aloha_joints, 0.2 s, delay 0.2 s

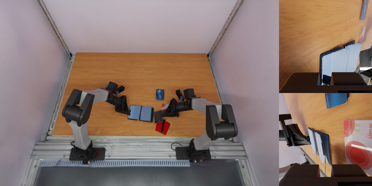R joints 3 92 39 -24 -57 24, 213 -142 59, 8 84 -53, -19 -51 -84, 0. L joints -20 110 57 -24 46 -19, 242 75 14, -10 -73 -67, -7 -67 74, 0. Camera -141 14 947, 50 -1 -86, -1 -100 1
[-0.350, 1.923, 1.002, -0.420, 0.809, -0.338, 0.00, 0.054, 1.605, 0.685, -0.419, -0.995, 0.413, 0.00]

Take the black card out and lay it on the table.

[-0.344, 1.925, 0.997, -0.423, 0.783, -0.334, 0.00, -0.169, 1.704, 0.832, -0.791, -1.029, -0.081, 0.00]
